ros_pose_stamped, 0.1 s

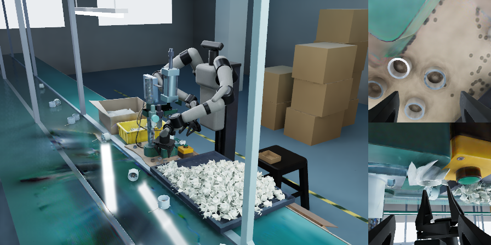R 280 104 117, 72 18 -67, -25 97 0, 55. L 454 169 53, -8 -18 -98, -57 81 -10, 53. Camera 1281 1545 823, -54 -77 -34, -82 57 0
right_pose: {position: {x: 0.2796, y: 0.1043, z: 0.1174}, orientation: {x: -0.114, y: 0.907, z: 0.051, w: 0.401}}
right_gripper: {position: 0.0548}
left_pose: {position: {x: 0.4539, y: 0.1693, z: 0.0527}, orientation: {x: 0.295, y: -0.950, z: 0.075, w: 0.067}}
left_gripper: {position: 0.0529}

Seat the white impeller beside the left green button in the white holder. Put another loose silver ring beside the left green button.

right_pose: {position: {x: 0.2826, y: 0.1083, z: 0.1174}, orientation: {x: -0.117, y: 0.908, z: 0.047, w: 0.401}}
right_gripper: {position: 0.0552}
left_pose: {position: {x: 0.4539, y: 0.1692, z: 0.0527}, orientation: {x: 0.296, y: -0.950, z: 0.075, w: 0.067}}
left_gripper: {position: 0.0543}
